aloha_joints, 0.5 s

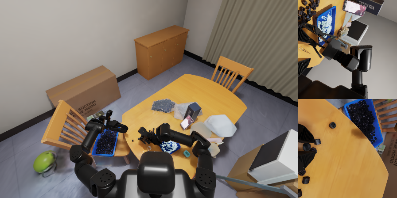R joints -62 -25 68 -111 -89 64 -37, 416 96 56, 38 50 -78, 85 -51 9, 14. L joints -56 54 -56 -68 59 19 -101, 431 222 172, -33 -94 -8, -85 26 46, 27. Camera -62 22 1109, 67 1 -75, 0 -100 -1
[-0.986, 0.943, -0.981, -1.181, 1.031, 0.329, -1.759, 0.28, -1.089, -0.428, 1.195, -1.940, -1.561, 1.123, -0.645, 0.15]

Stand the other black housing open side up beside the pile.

[-1.024, 0.956, -1.052, -1.177, 1.073, 0.302, -1.748, 0.29, -0.986, -0.873, 1.403, -2.371, -0.686, 0.546, -0.189, 0.09]
